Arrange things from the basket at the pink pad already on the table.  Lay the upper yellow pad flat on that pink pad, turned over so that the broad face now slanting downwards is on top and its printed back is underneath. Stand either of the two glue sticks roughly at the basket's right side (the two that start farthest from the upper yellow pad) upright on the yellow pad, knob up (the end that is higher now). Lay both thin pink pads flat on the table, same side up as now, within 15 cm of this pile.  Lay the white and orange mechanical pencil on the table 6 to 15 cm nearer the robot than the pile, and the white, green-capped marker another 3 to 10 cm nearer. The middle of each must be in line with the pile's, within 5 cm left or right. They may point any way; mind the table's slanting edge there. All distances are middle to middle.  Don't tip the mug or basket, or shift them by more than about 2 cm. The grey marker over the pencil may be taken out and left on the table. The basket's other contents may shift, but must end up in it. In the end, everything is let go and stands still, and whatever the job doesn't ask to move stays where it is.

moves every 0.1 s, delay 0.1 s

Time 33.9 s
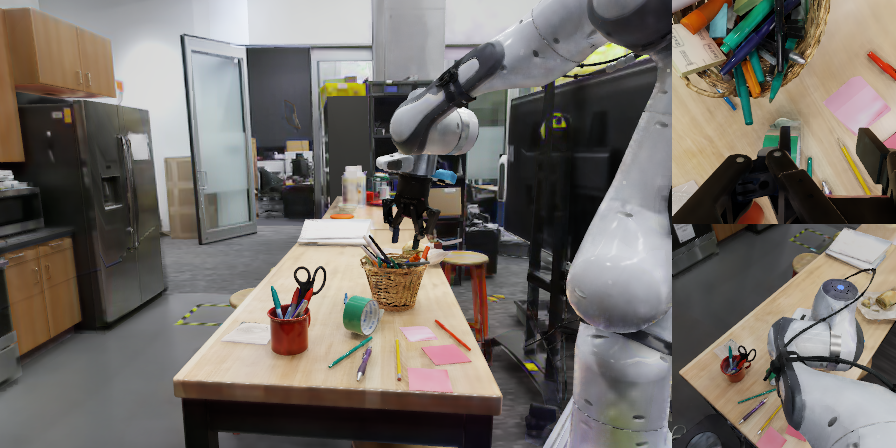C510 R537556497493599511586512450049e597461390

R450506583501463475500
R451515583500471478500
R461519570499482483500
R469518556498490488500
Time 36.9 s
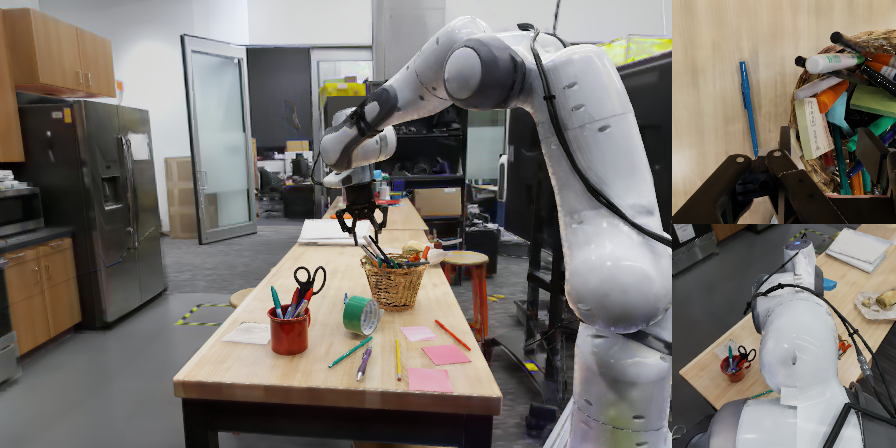C510 R520568526515598511598487486049e566473417

R499525509
R498518508
R498513507
R497510506
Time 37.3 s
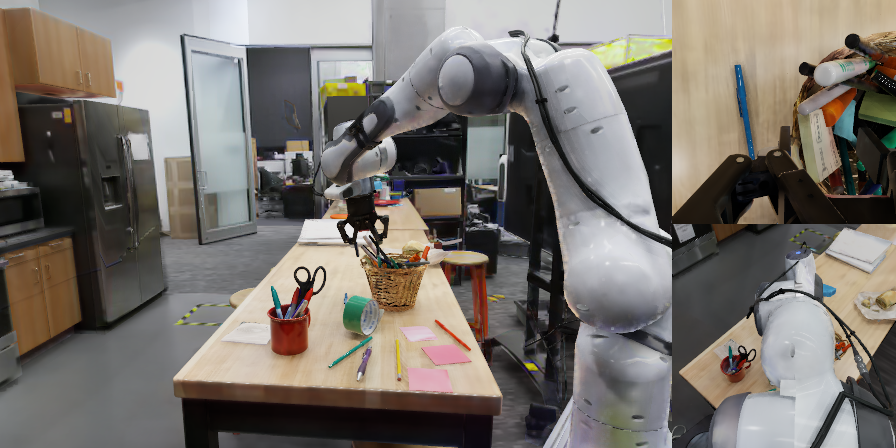C510 R521573527515598511598486486049e565475418

R497508506
R497507506
R497507506
R497507506
R498507505
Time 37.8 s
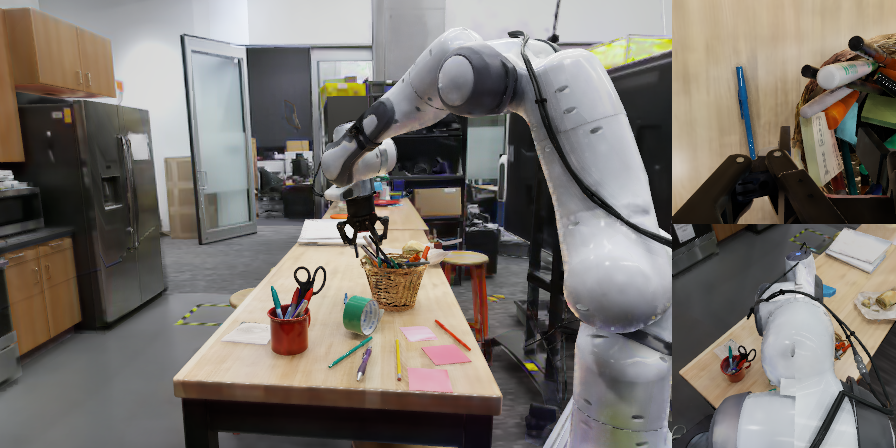C510 R520574528514598512598487486049e565475419

R499505503
R500503502
R500500501
hold
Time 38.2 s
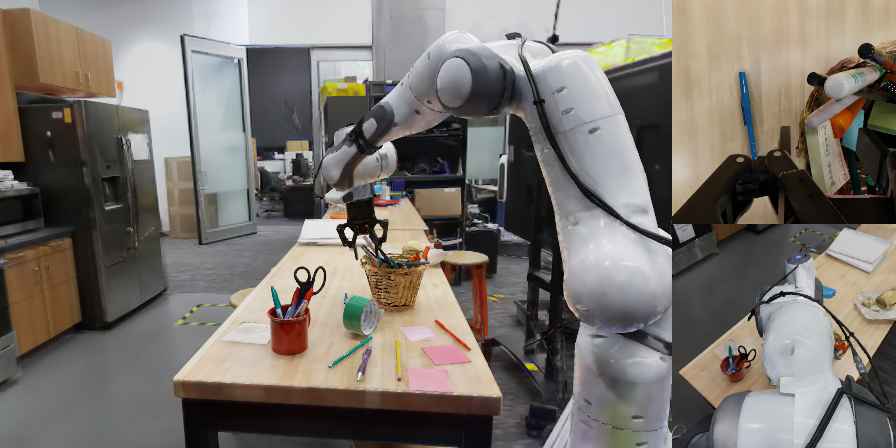C510 R520575529514598513598488486049e565475419

hold
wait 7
R502498499500500500480
R504497499500500500480
R508495498500500500483
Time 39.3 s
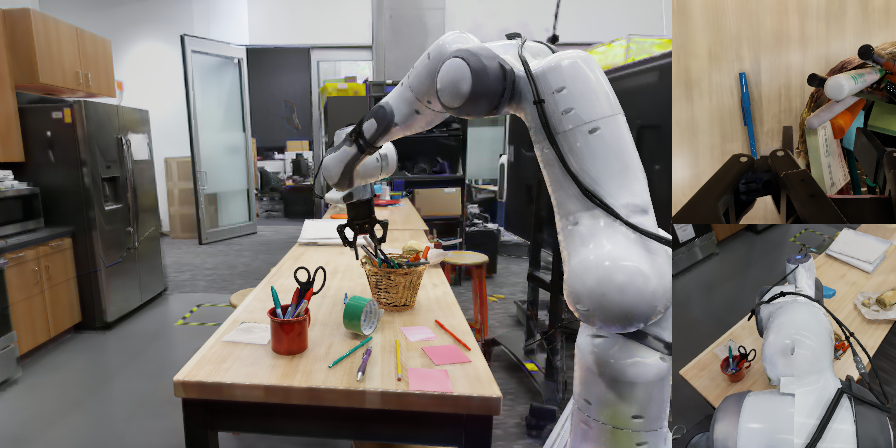C510 R520575529514598513598488486041e565475419

R513493496500500500493
R513493495
R513493494
R510496493
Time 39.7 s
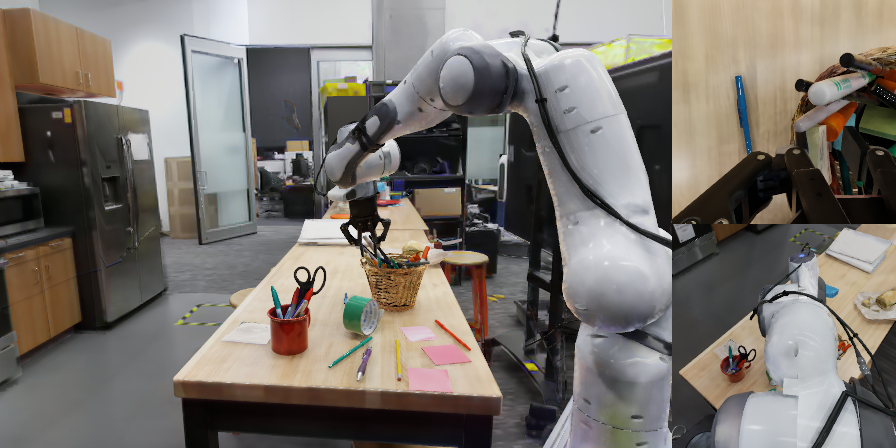C510 R522573530513598513598489486028e566474419

R508498493
R506500493499500499472
R506501494499500499472
R506501494499500499475
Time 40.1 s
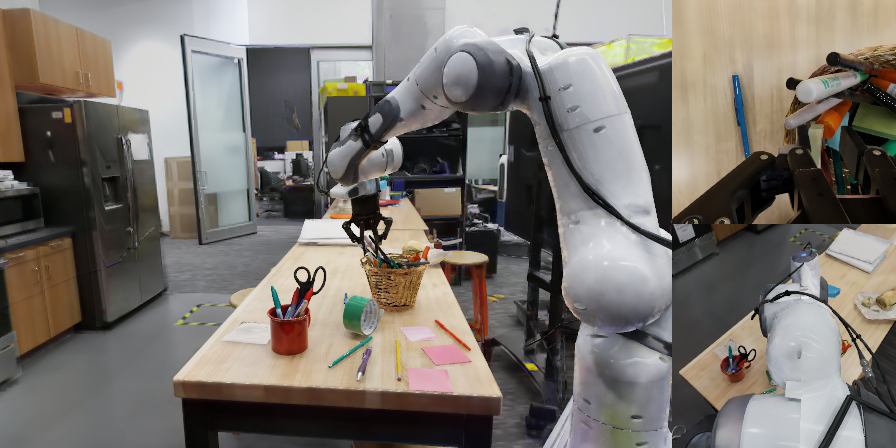C510 R523572529512598513598489486021e567474418

R505501495499500499485
R504500496500500499493
R504500497500500499493
R503501498500500499493
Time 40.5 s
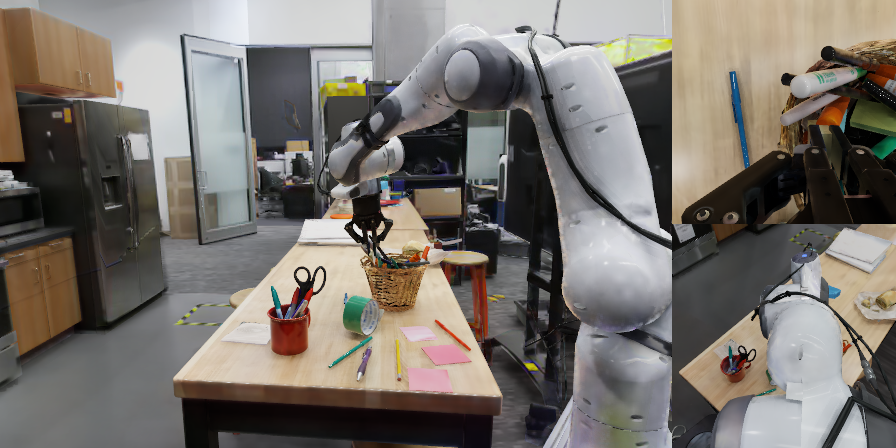C510 R524572528512598513598489486008e567473417

R502501499
hold
hold
hold
R501499501
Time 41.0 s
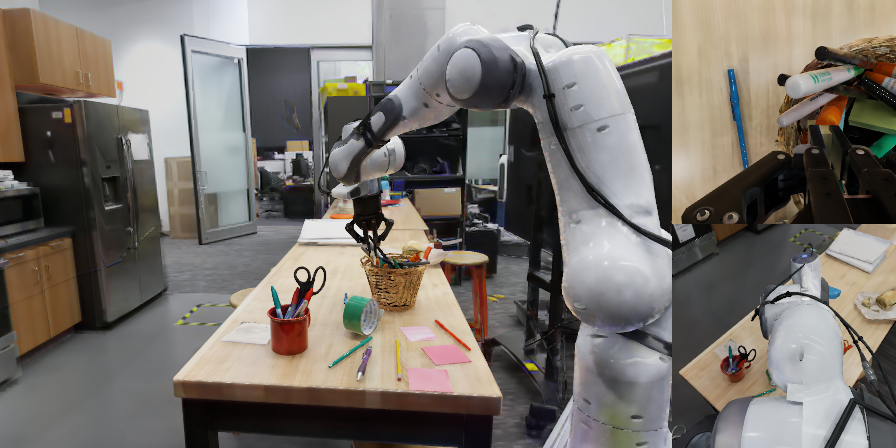C510 R524572528512598513598489486008e568473417

R501497502
R501489502
R501481503
R501469503
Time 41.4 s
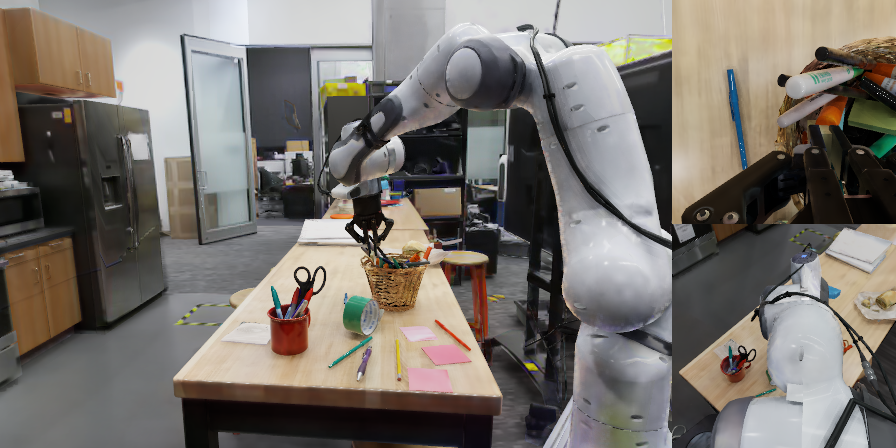C510 R524572528513598513599489487008e568472417

R500459504
R499459505
R497464505
R497477505
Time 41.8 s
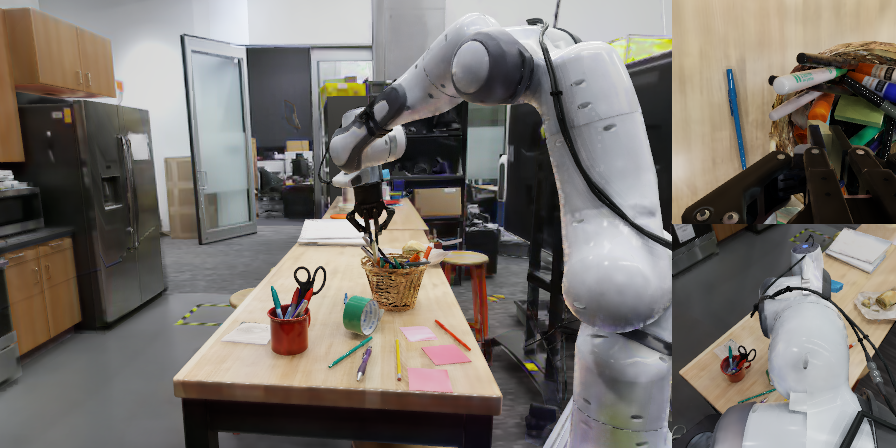C510 R525564528513598513598488487008e570471415

R497487505
R497493506
R496494506
R496494506
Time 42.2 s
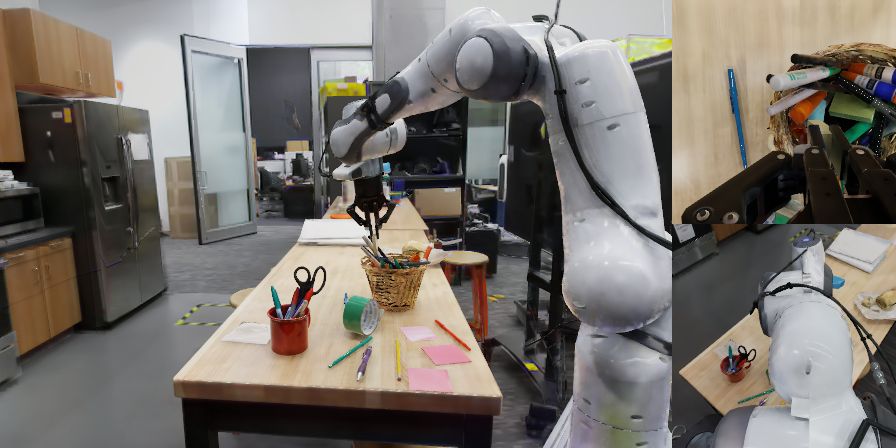C510 R525560527513598513598489486008e571470414

R496495506
R496498506
R496501504
R497503503
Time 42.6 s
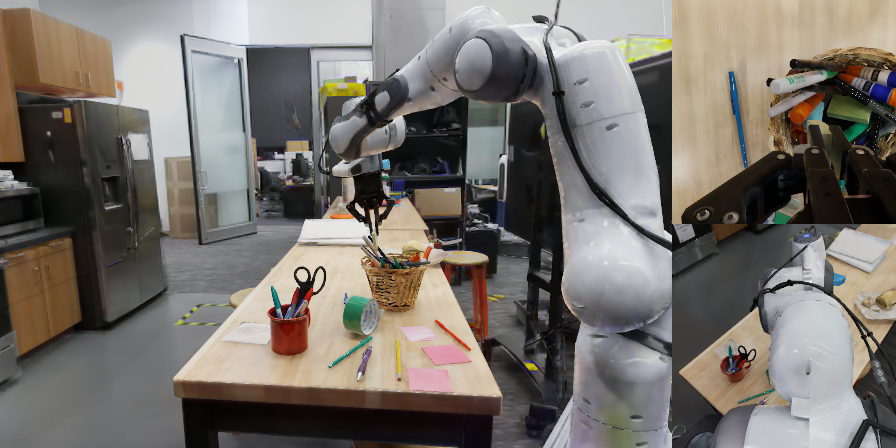C510 R525558529514598513598488486008e570471415

R497503501
R498501500
hold
R499499498
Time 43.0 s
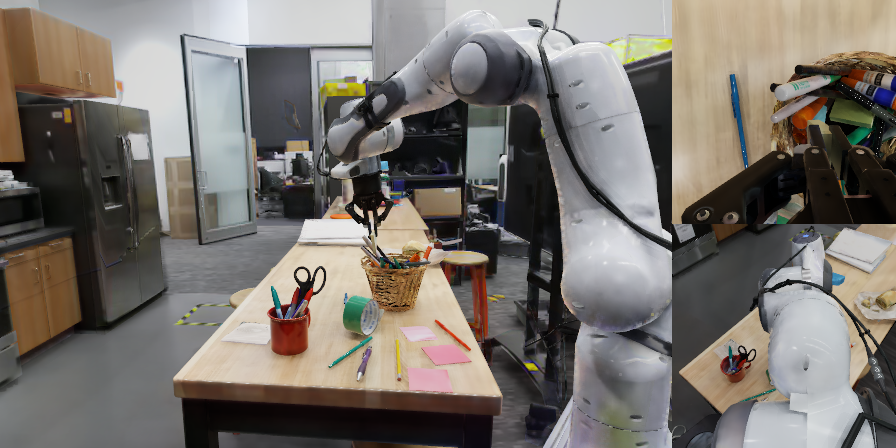C510 R524559529514598513598488486008e569472416

R499499498
R500499498
R500499498
R500499498
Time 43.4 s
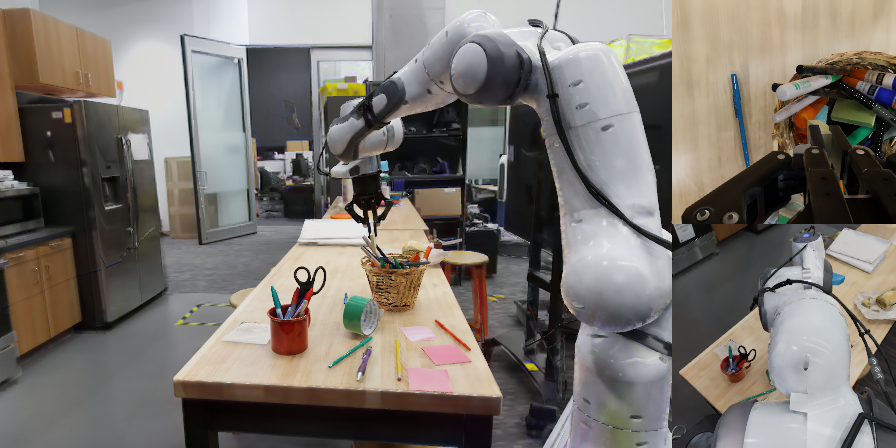C510 R524559529514598513598488486008e569471416

R500499498
R500499498
R501499498
R502495495500501500493
R503491492501502499493
R508480480504509499493
R513471469508516498493
R522469450515529497493
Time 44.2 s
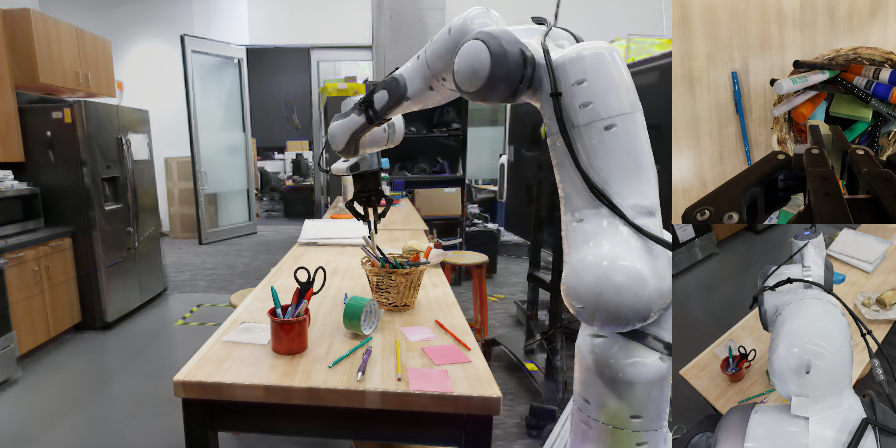C510 R525555527514598514597489481008e572469412

R527472435520537496493
R523482442518530498493
R524496437520531500493
R521505452517524501493
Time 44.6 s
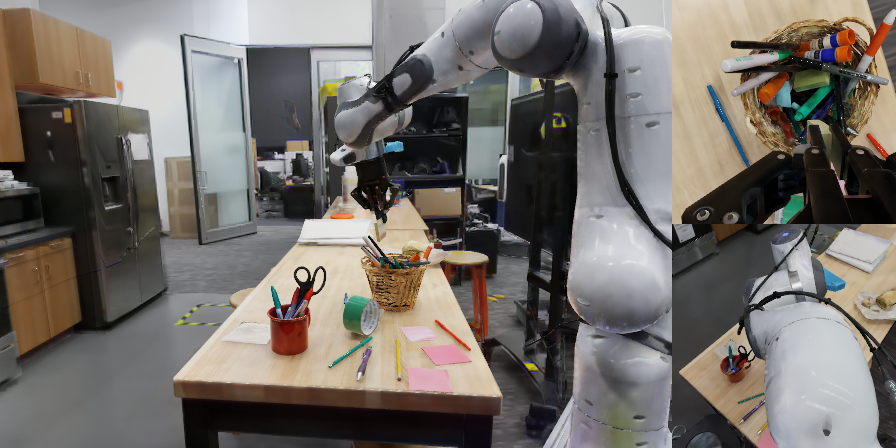C510 R530547515523595522588490453008e580464402

R524513448521529501493
R518513459518523502493
R519520454523527504493
R514518464520521504493
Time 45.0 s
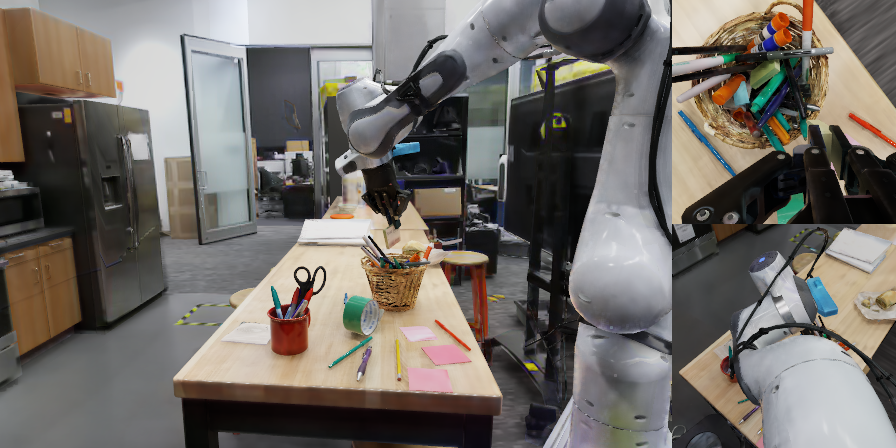C510 R536549501532590529571497430008e590461392

R517524457525526505493
R513520466521520506493
R515527460526524507493
R513523469523519507493
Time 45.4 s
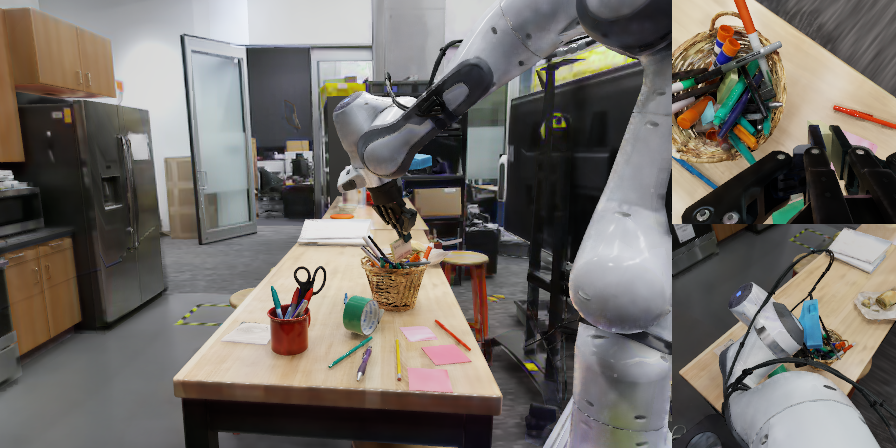C510 R541554489539585536552512415008e595460386

R516530463527523508493
R513525471523518508493
R515531466528521510493
R512526474524516510493
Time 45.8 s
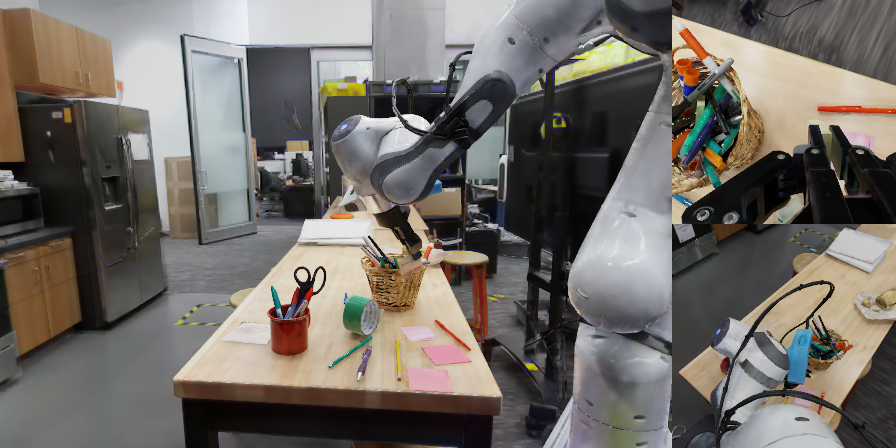C510 R545562479546577544531532410008e598460380

R516535465531521512493
R519544457537525515493
R523554448544529517493
R525560443543527517493
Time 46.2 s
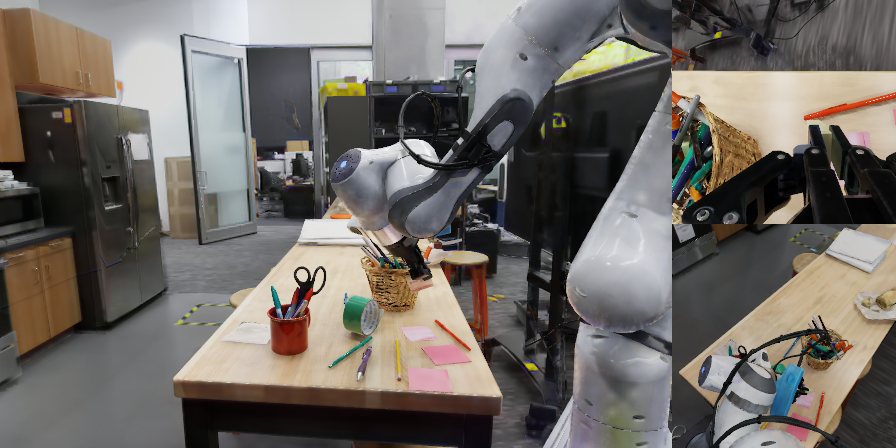C510 R550572466552567553504560420008e597460377

R527564442541524516493e466500512
R523555452531517512493e466500516
R517546463522511509493e468501518
R509529479514505505493
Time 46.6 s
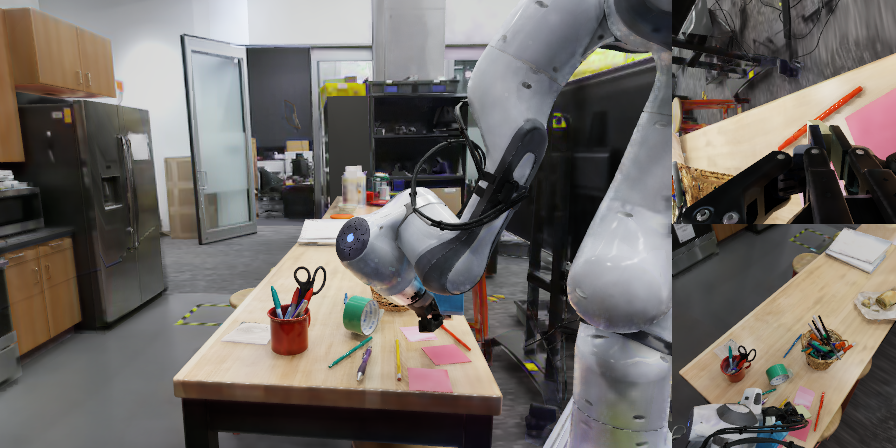C510 R557586452557556560483579441008e592460377

R502515493508501503493
R498506500506499502493
R496502502504498502493
R496501502504498502493
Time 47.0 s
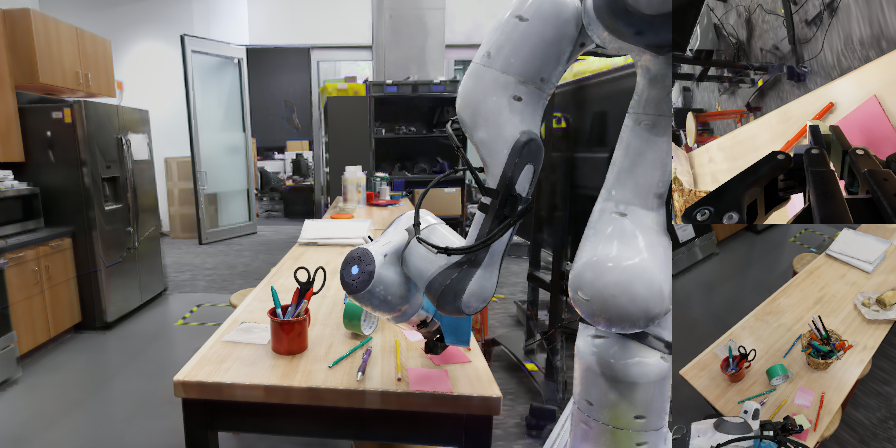C510 R559591448558554561479582448008e587460380

R496501502504498502493
R497502501503498501493
R498503500
R500503499
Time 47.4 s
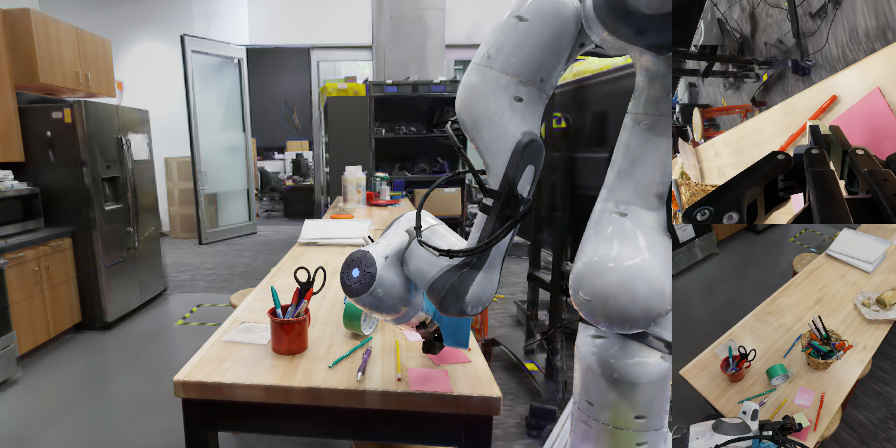C510 R558591449557553563478584450008e587460380

R502502500
R502501500
hold
hold
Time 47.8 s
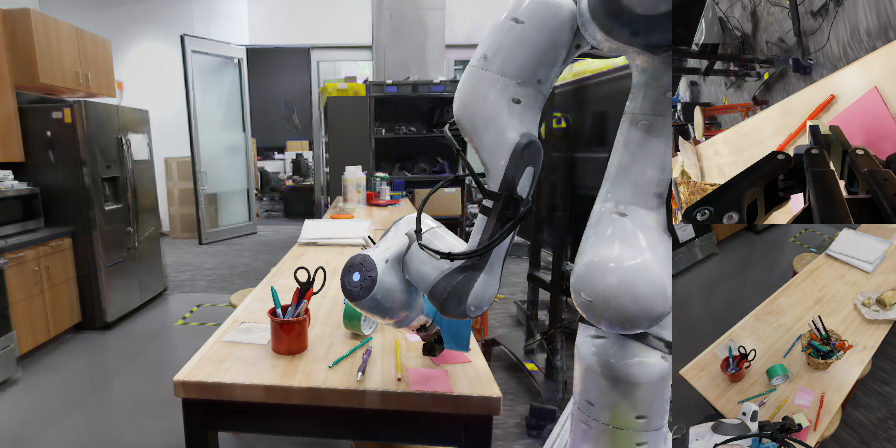C510 R558592449557552564478584450008e586460381

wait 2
R500502500
R500505500
R500512501
R500518501
R500521501
R499522500
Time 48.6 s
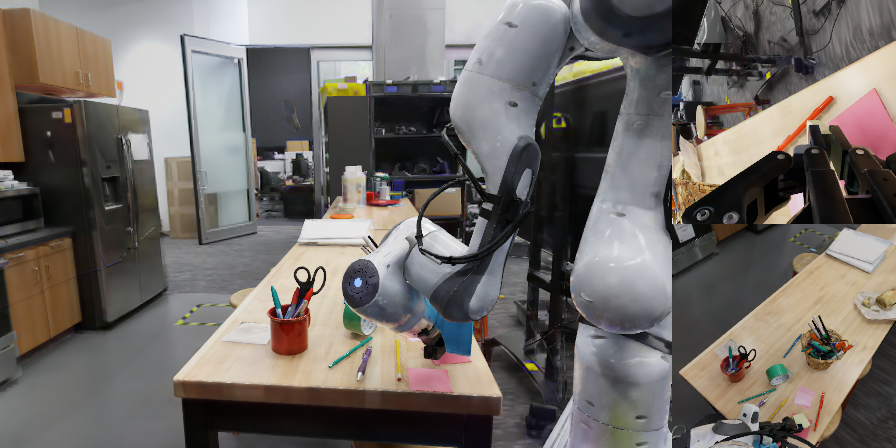C510 R558593449557551565480585451008e584461382

R497519500
R495516501498501502493
R493512501497501503493
R493509502497500503493
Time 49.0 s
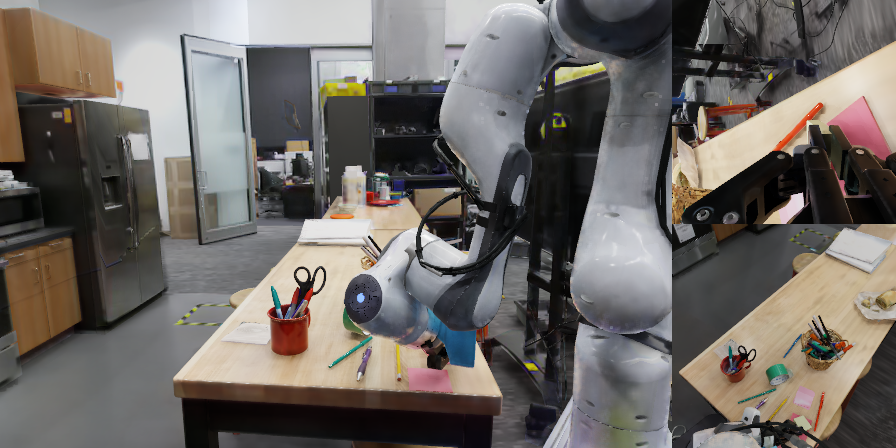C510 R560597449557550565481585452008e580461386

R493507502497500503514
R493506502498500503513
R494506501498501503512
R494506501498501503500
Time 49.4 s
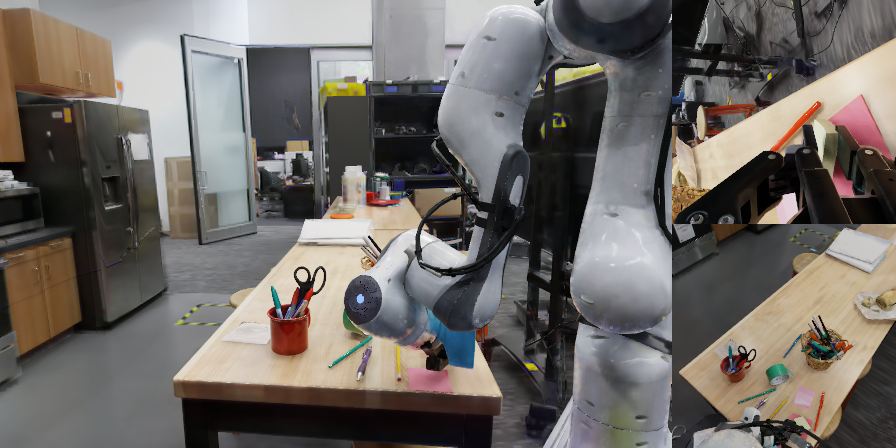C510 R559598449557550565480585451019e580461386

R495506501498501502500
R497504501
R499503501
hold
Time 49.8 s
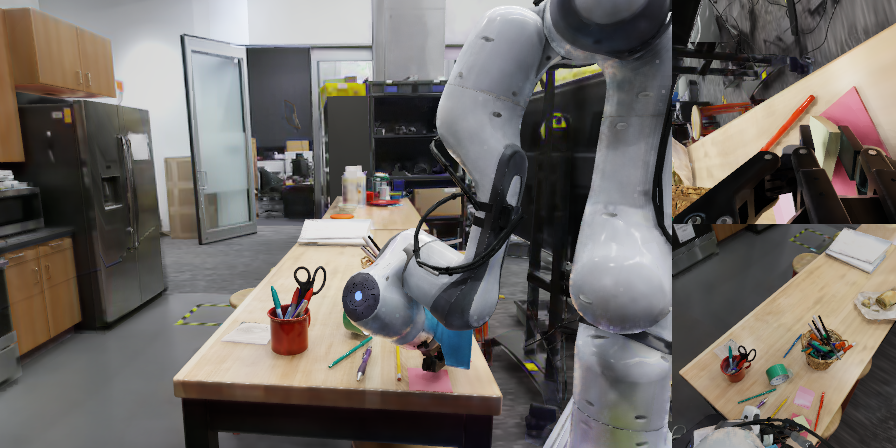C510 R558599449556552564478584450021e579461387

hold
hold
hold
R499499498
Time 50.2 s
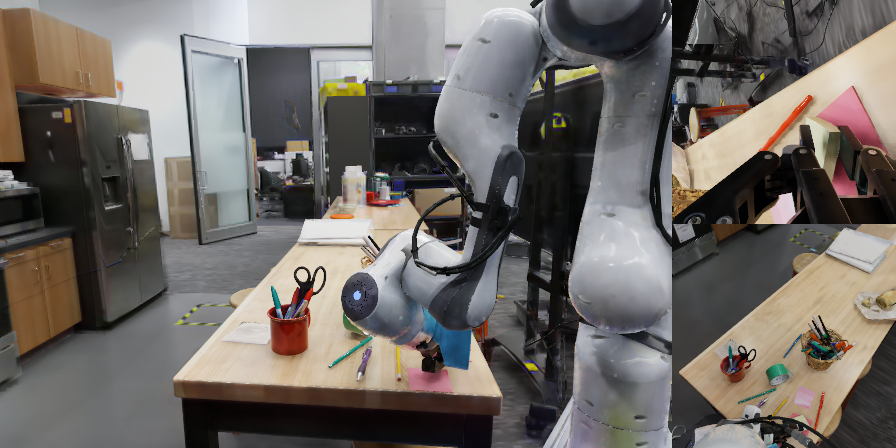C510 R558599449557553563478584450021e579462387

R499499497
R498499494
R497499492
R496498488
R496497484
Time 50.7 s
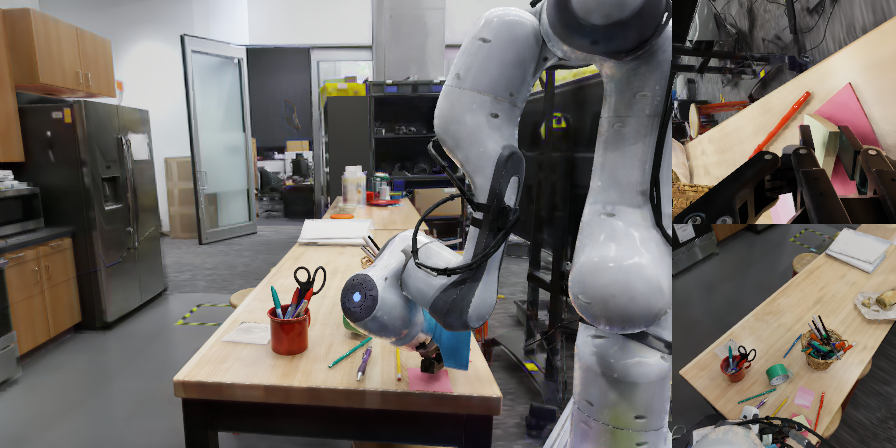C510 R557599449556553564479584450021e579462387

R497496484
R497495484
R499495488
R501494491
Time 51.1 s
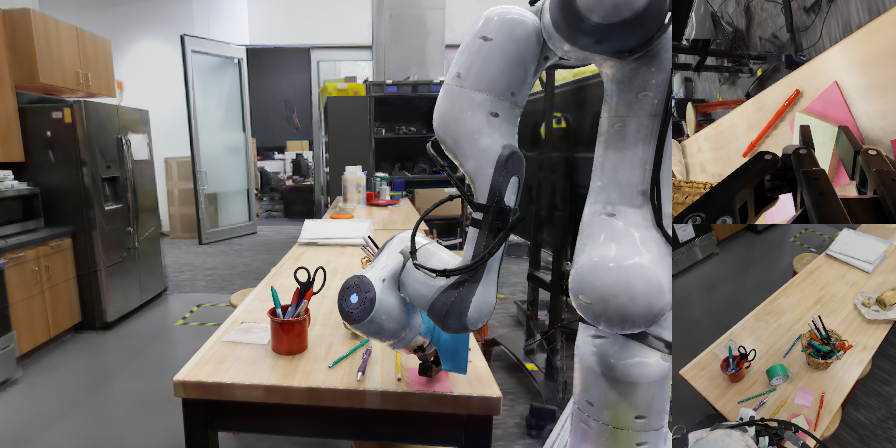C510 R555600446555554564478583449021e579462386

R502494493
R503494494
R502494494
R502494494
R502493495
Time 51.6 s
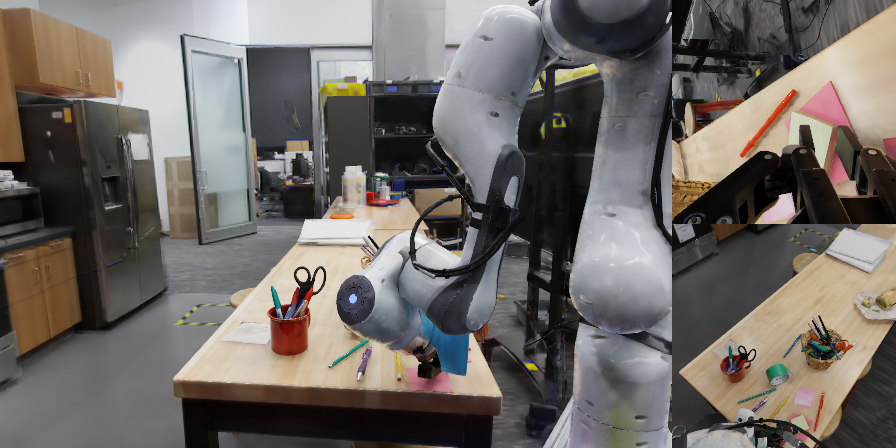C510 R555600444556554563478583449021e579462386

R502494497
R502495499
R502497501
R501498502
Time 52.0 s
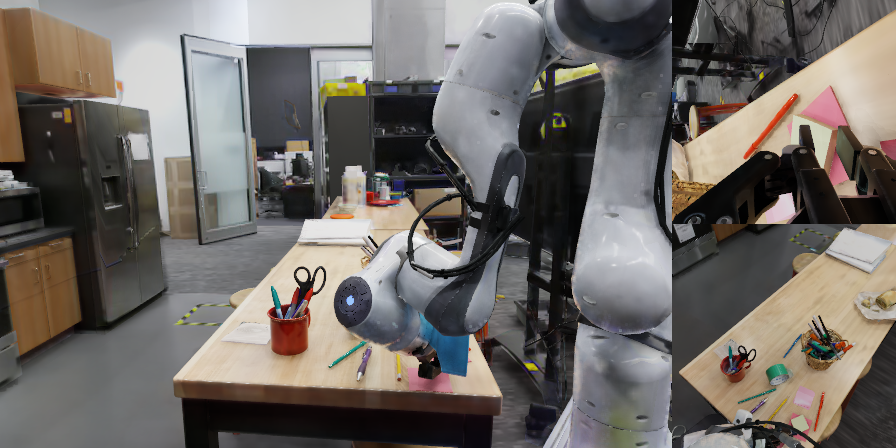C510 R555599443557552564479584450021e579462385

R502500501
hold
hold
hold
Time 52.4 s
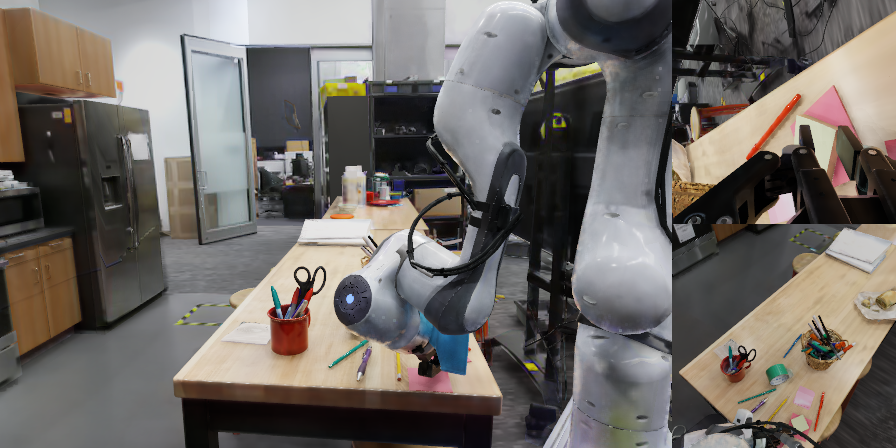C510 R555598444557552564478584450021e580461385

hold
R500495499
R500489499
R498476510498499501500
R496465521497498502500
R495457544494498504500
R495455561491497506500
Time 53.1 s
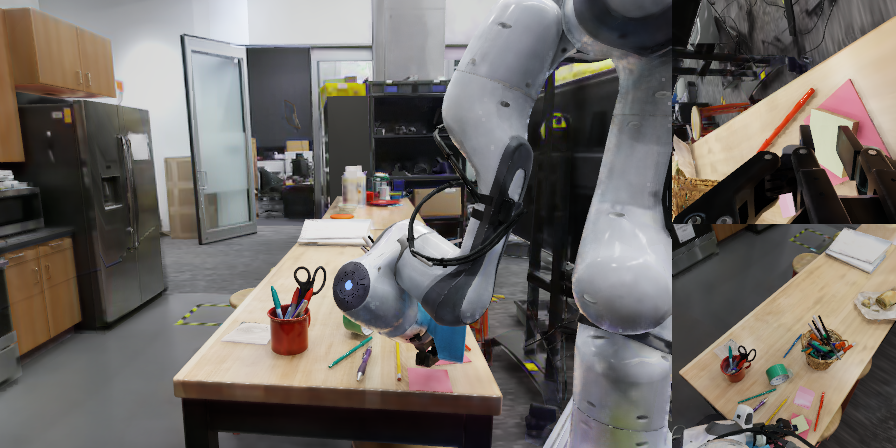C510 R554591448556554563477583450021e586461382

R493455575488496509500
R491456583487495510500
R491457587487494511500
R489459588488493510500
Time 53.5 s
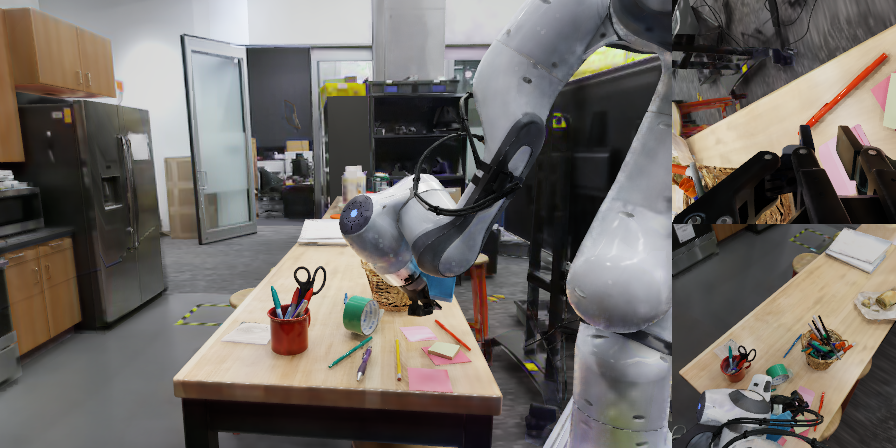C510 R553580465551565557470575441021e596460378

R489462589489493510500
R488466590489493509500
R487474589490495507500
R486482590491496505500
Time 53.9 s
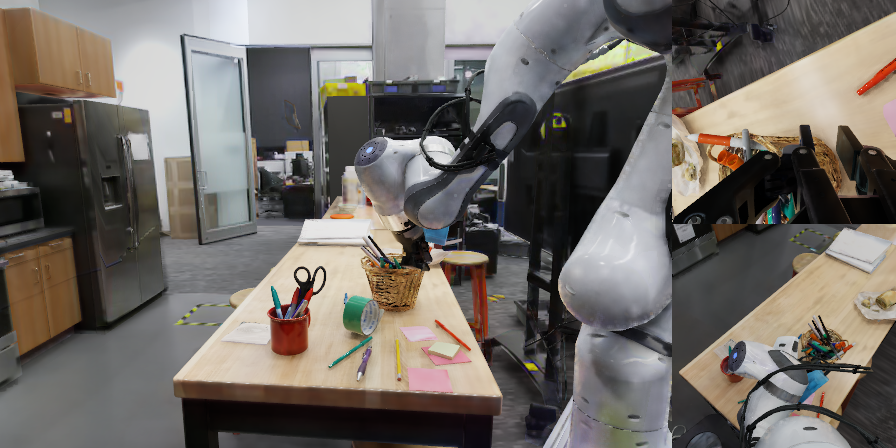C510 R551565491539577551464564432021e597460382

R487494577494497502500
R488503565496497500500
R490509545498497499500
R492510529498497499500
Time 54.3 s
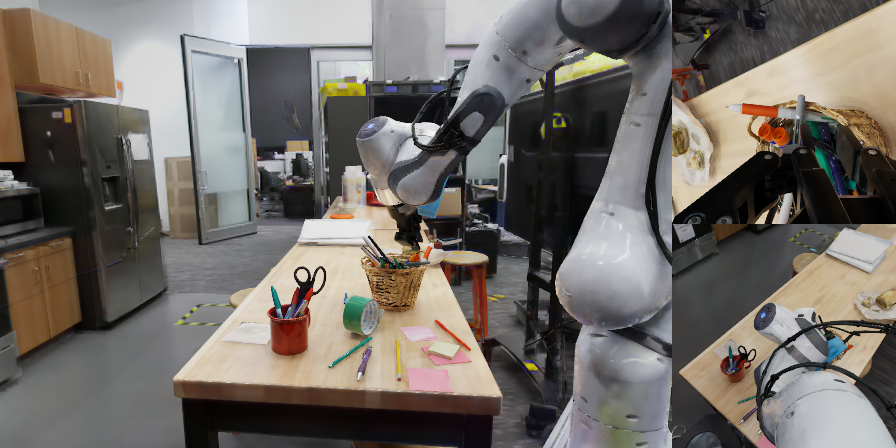C510 R549561507536580549463560429021e592460389

R495508519
R497505515
R498504513
R499504512
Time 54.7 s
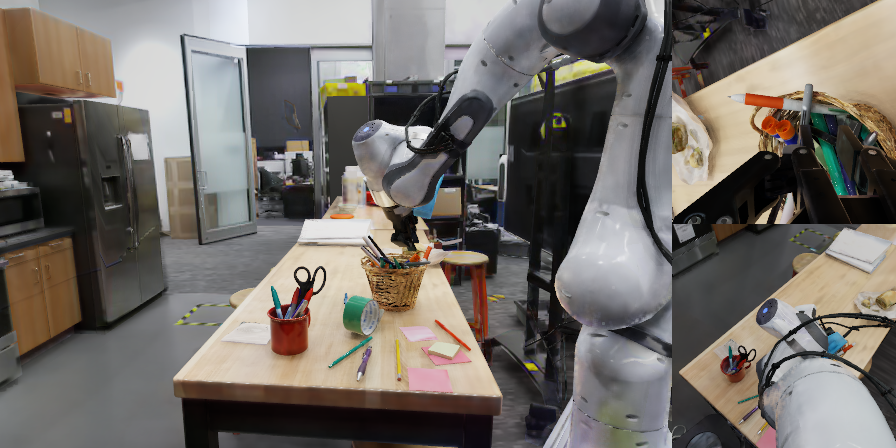C510 R548562510536580548464560428021e589461393

R499505511
R499504508
R498503504
R498501501
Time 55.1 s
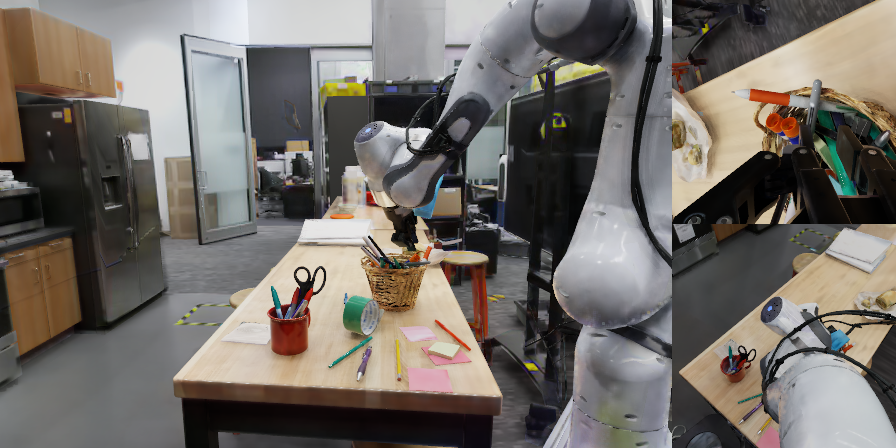C510 R548563513536580548465559427021e588461394

hold
R500498498
R501498498
R502499498
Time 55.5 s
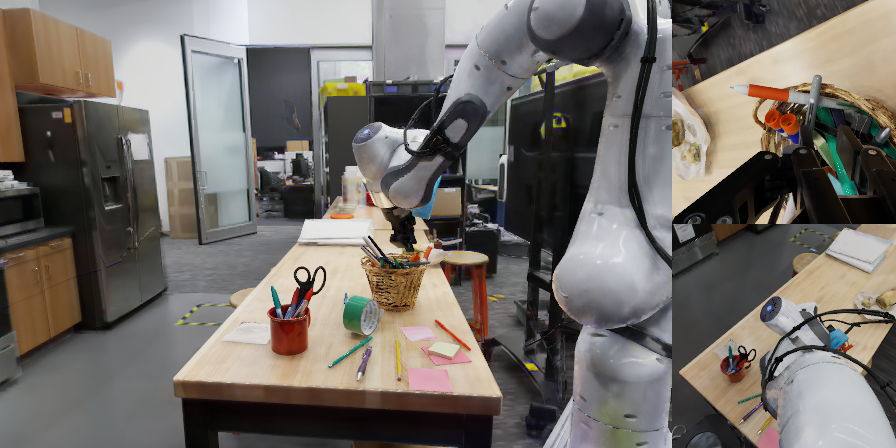C510 R548563514536580548466559427021e587461395

R502499498
R502499498
R501499498
R501499498
R501499498
R504504501500501501500
R506509504
R511520510499501502500
R514531516499500503500
R514535518
R513535518
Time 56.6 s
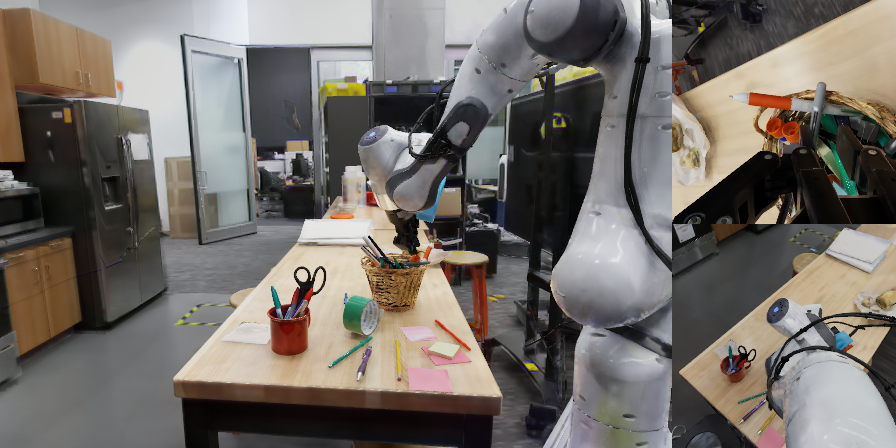C510 R550567516534581547463558427021e587461397

R509528515
R505522513
R503515511
R502510510
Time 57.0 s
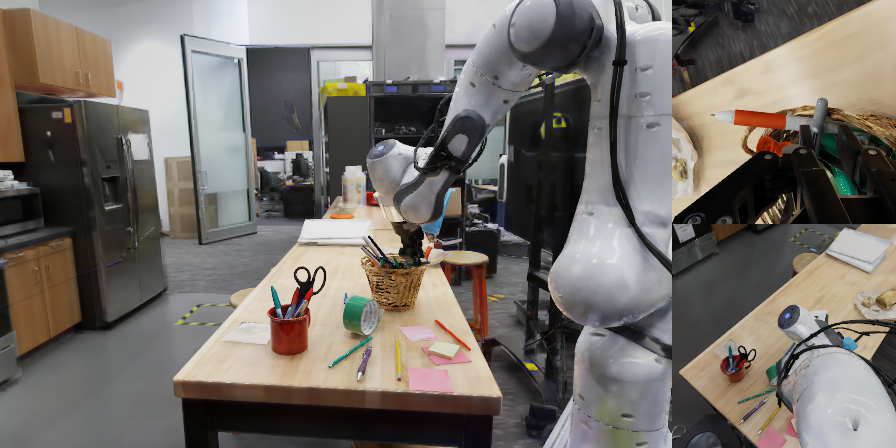C510 R554575519533583545463556426021e585463401

R501506509
R501504509
R500503508
R500503508
